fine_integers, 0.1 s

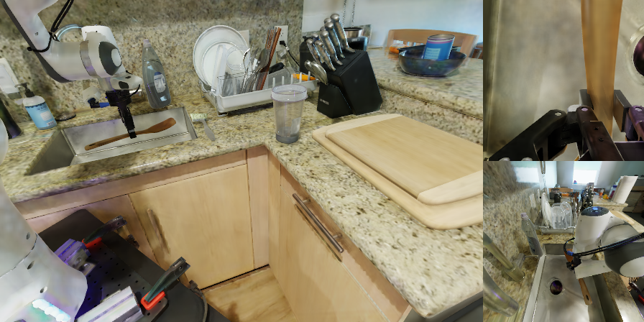R 446 372 155, -1 1 -100, 40 92 0, 25. Camera 44 -436 522, 66 51 -55, 57 -82 -7
44581,37247,15488,-6405,-30684,-86,2549

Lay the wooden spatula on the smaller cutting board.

44468,32129,23019,-4802,-31072,8,0
